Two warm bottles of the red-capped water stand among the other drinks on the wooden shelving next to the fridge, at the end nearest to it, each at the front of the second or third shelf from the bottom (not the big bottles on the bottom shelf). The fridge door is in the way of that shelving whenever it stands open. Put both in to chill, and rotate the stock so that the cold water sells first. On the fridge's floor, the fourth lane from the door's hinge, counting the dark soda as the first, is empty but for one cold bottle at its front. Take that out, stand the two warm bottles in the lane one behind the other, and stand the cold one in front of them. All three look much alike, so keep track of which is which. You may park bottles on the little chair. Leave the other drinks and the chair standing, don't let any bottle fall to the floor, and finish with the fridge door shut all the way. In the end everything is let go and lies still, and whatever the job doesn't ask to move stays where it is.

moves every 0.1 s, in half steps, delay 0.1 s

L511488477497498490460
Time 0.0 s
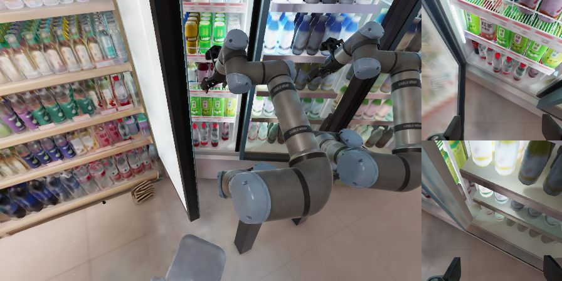C546 R626639487479587544591501541088 L503637462479587544590500544087

L522476455492494482460
L546450411486488464460
L568428372479482449490
L589408337473476438460
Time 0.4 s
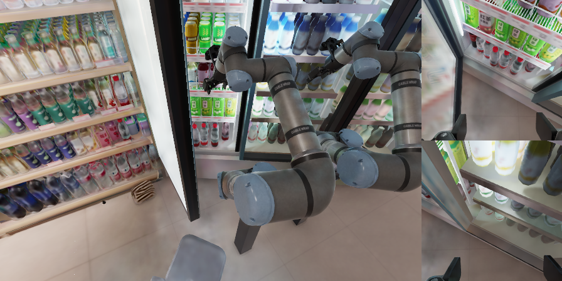C546 R626639487479587544591501541088 L506635457484590541589495546069

L603396313470470430460
L609388298468460425460
L613386291466454422460
L607392291468444423460
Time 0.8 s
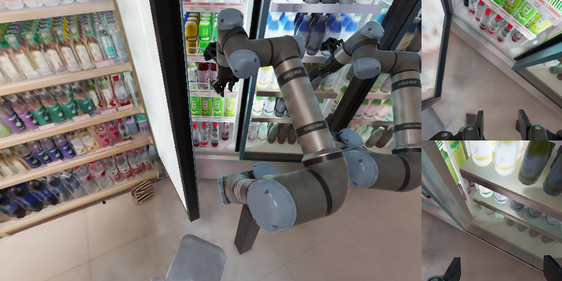C546 R626639487479587544591501541088 L517623435506596529579477557035

L602396293469436425471
L583412307474426431486
L567426320475418438492
L539450343479412444500
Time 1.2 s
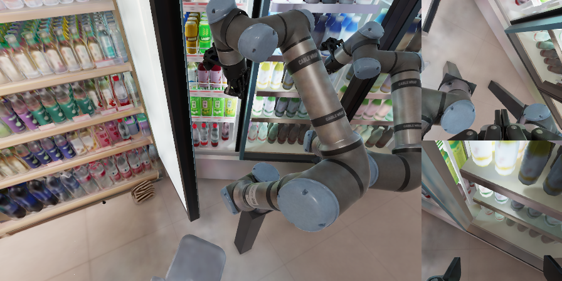C546 R626639487479587544591501541088 L527612413527594521556467576004

L514468361482408448500
L481494380488406450500
L452514393493404452500
L417540405500404451500
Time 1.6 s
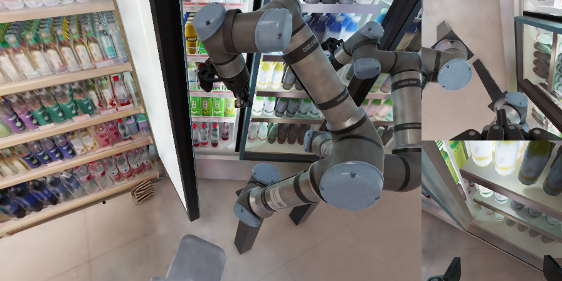C546 R626639487479587544591501541088 L530607392541587526511466594000

L388560413507404451500
L356586423516408448500
L332606429523410449500
L313626440527416448500
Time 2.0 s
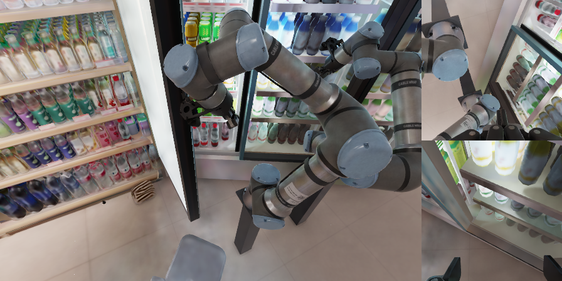C546 R626639487479587544591501541088 L520612383544579542472468590000

L302638451531420450500
L298650467533426451500
L295656479532432452500
L298664495532438452500
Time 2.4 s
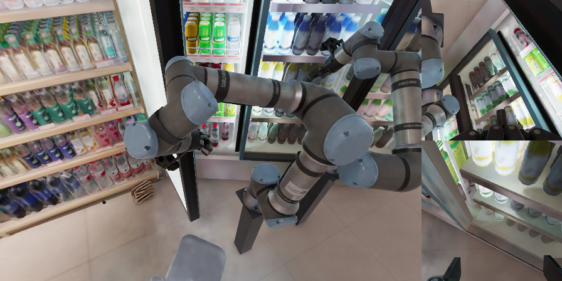C546 R626639487479587544591501541088 L494629376540561568433469567000

L299668506532442452500
L308676523532446452500
L315684536531448454500
L350684557530454458500
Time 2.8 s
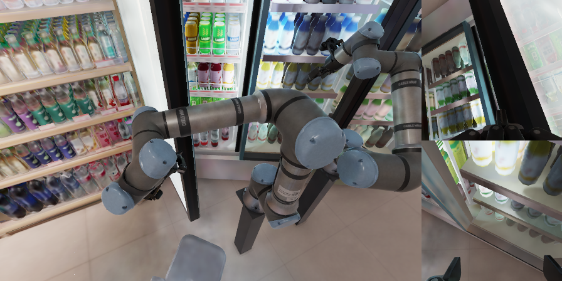C546 R626639487479587544591501541088 L470649377531544584413477544000

L384684574528460462500
L442648576522472472500
L490614574516482481500
L511572554511490489500
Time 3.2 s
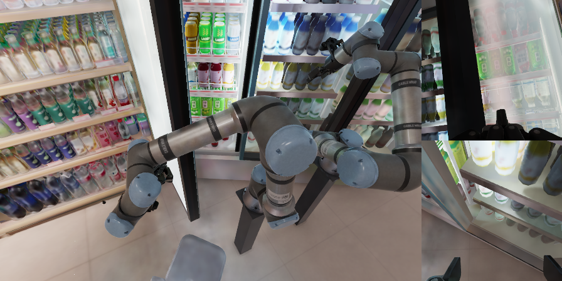C546 R626639487479587544591501541088 L455668383522531593405486527000

L516542535507496494500
L512522520
L507508509
L504504506
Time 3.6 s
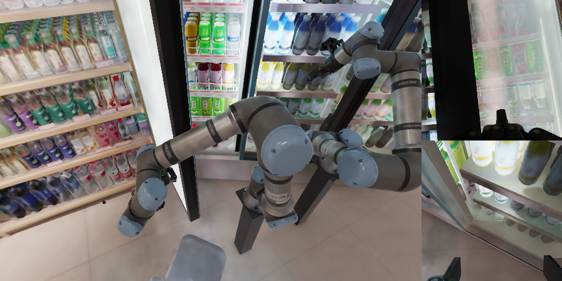C546 R626639487479587544591501541088 L456677390520525595403490523000

hold
hold
hold
hold
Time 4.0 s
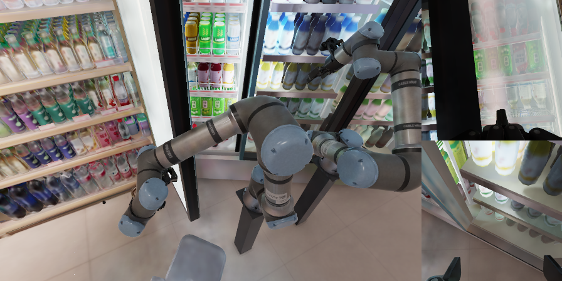C546 R626639487479587544591501541088 L457677390520525595403490523000

hold
L510498502
L519498506499502502500
L528500511499504504500
L535500514499504504500
L539500516498504506500
L541500516500504506500
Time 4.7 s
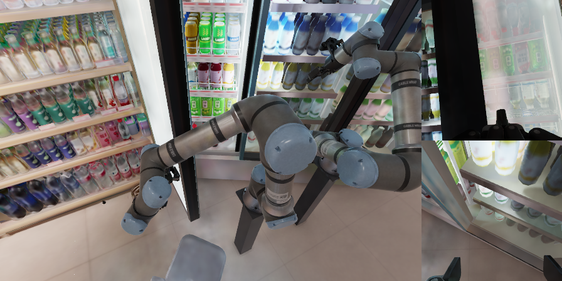C546 R626639487479587544591501541088 L459677391521526594404488524000

L546502520500506506500
L551502523500508506500
L565502530499510508500
L580504538499514508500
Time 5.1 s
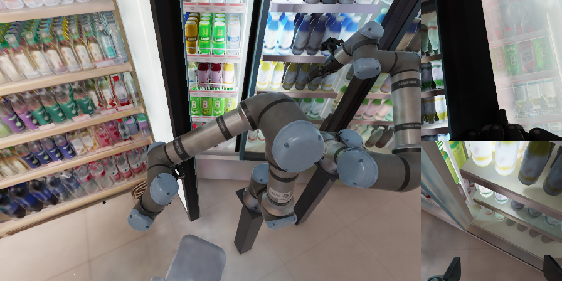C546 R626639487479587544591501541088 L465677394522526594405486526000

L600506553499520513500
L617508564499524514500
L630510578500534517500
L639512588499540519500
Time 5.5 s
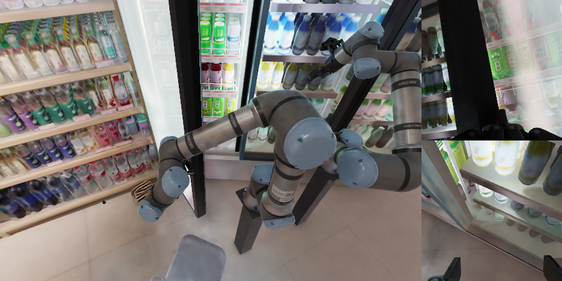C546 R626639487479587544591501541088 L476677400528528592408481533000

L644514598499550519500
L644516605501556520500
L641518610501564520500
L639518616500570522500
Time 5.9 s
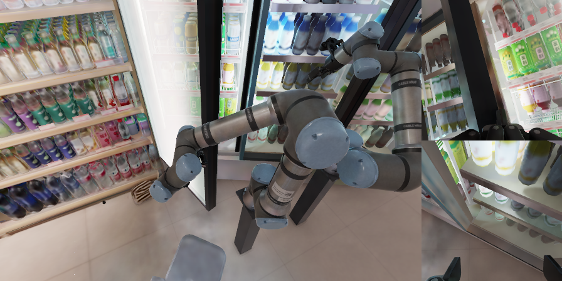C546 R626639487479587544591501541088 L493679412542531585418474551000

L632514617502572522500
L625512619503572525500
L612508613506566524500
L603504610506560524500
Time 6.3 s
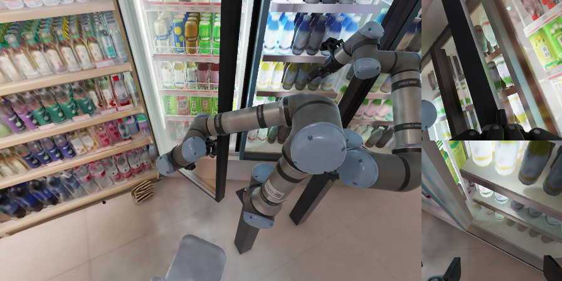C546 R626639487479587544591501541087 L509680426562536570439467572000

L587500599506552522500
L578496591506544522500
L564494582507538520500
L555494572506532517500
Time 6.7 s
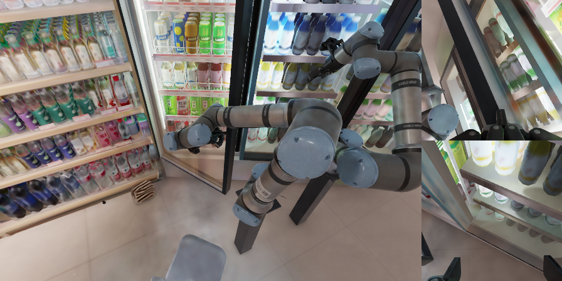C546 R626639487479587544591501541087 L520681439573541555460460583000

L543494560506526513500
L536494551504522510500
L525496536503514508500
L515498523502508505500
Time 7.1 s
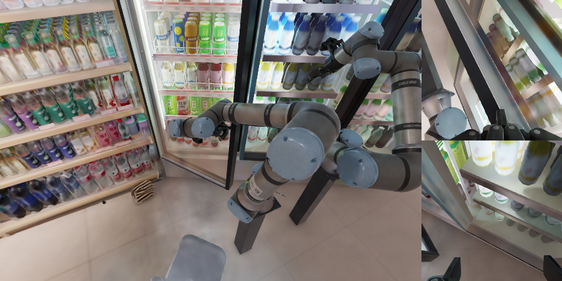C546 R626639487479587544591501541087 L525680446576544548472456585000

L508498512
L504500506
hold
hold
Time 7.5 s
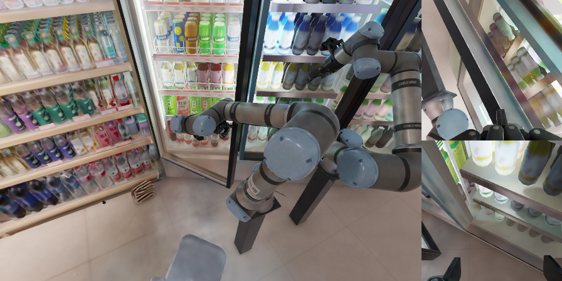C546 R626639487479587544591501541087 L527680448577545545476454586000

hold
hold
hold
L469500503507498509540
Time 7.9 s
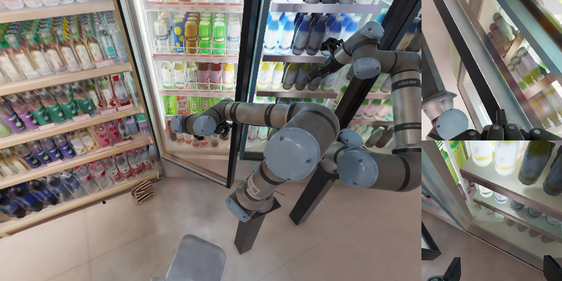C546 R626639487479587544591501541087 L527680448577545545476454586000

L441500507514494519540
L383500514526490538540
L335500520534486555540
L291498527542484568540
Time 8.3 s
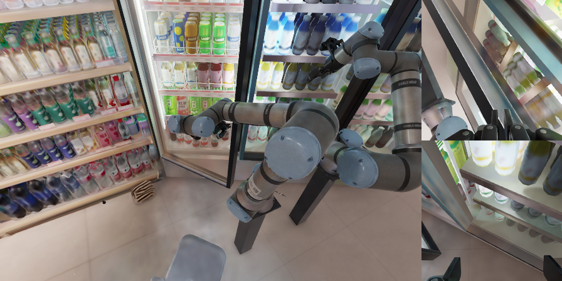C546 R626639487479587544591501541087 L521680449572548549478448583017

L263496533546484579531
L248492538550484586516
L240488543550486591515
L236486546549490593510
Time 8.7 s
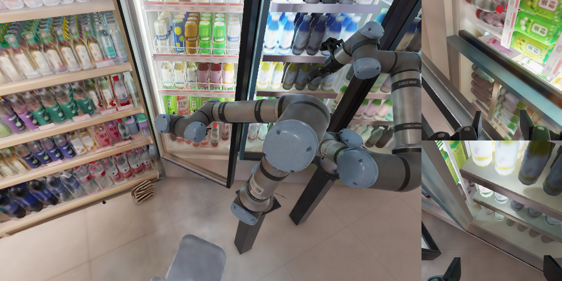C546 R626639487479587544591501541087 L494680453552557564492429570049

L235482549547492594500
L236480552546494596500
L236478556544496595500
L239476560543498597500
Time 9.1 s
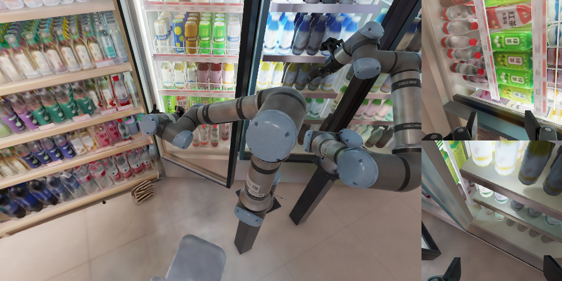C546 R626639487479587544591501541087 L463678460527558577520418554055

L243474561542500599500
L251474564540500600500
L258474567540502600500
L265474572539502602500
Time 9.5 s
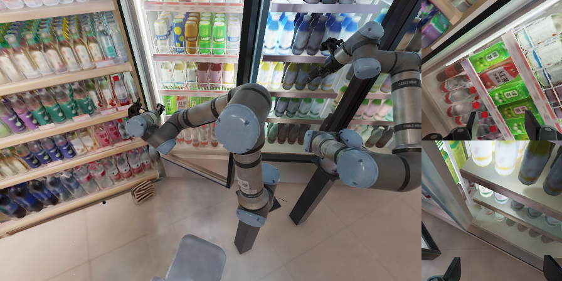C546 R626639487479587544591501541087 L435675467507550586548423541055

L271474577537500601500
L281476585537500601500
L289476592537498601500
L297478609537498601500
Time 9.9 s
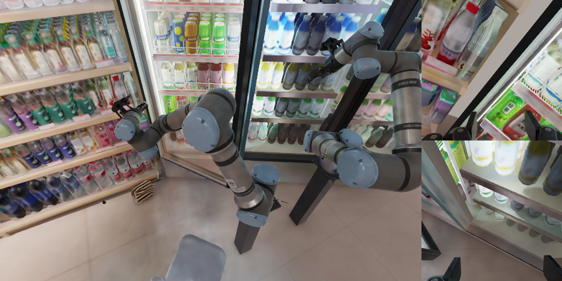C546 R626639487479587544591501541087 L404671477487532594580448529055

L305478627535496600500
L329482649533496591500
L348484665529496578500
L387488655522496558500
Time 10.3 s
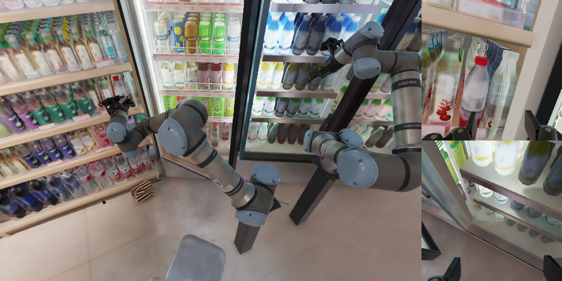C546 R626639487479587544591501541087 L379668492477510597595480524055

L417492637516496541500
L449496596509498525500
L472498560505498515500
L485500533503500508500
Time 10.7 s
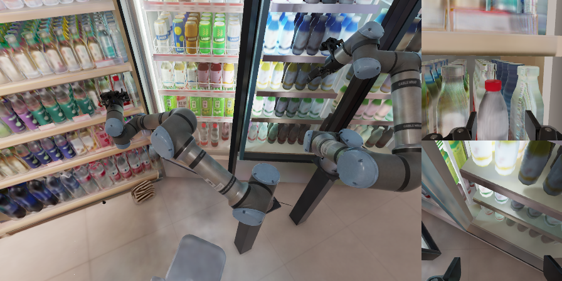C546 R626639487479587544591501541087 L368667509475498597597498525055

L491502516
L494502509
L497502503
hold
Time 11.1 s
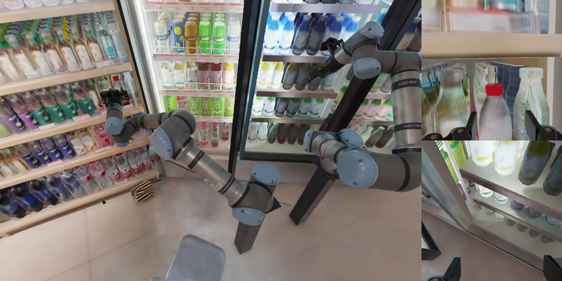C546 R626639487479587544591501541087 L367666512475497597597500525055

hold
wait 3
L494498519
L487496538
L480492561500498500500
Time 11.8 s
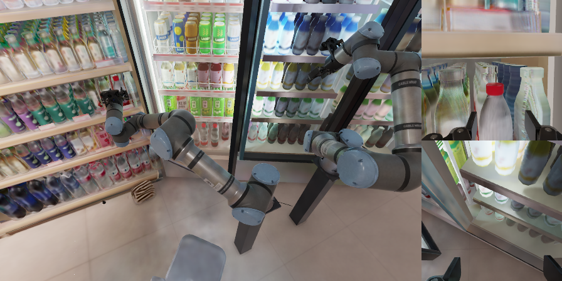C546 R626639487479587544591501541087 L367667512475497597597500525055

L476490577
L474490587
L472490592500496500500
L473490595
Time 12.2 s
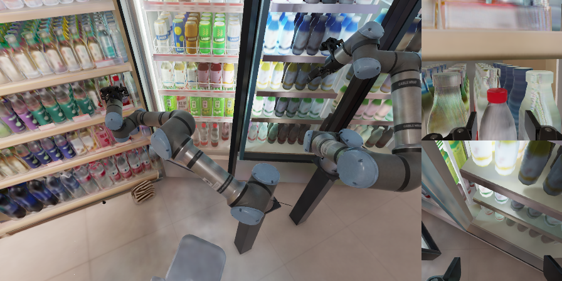C546 R626639487479587544591501541087 L364666519475497597597500525055

L472492597
L476494587
L480494578
L486496557500498500460
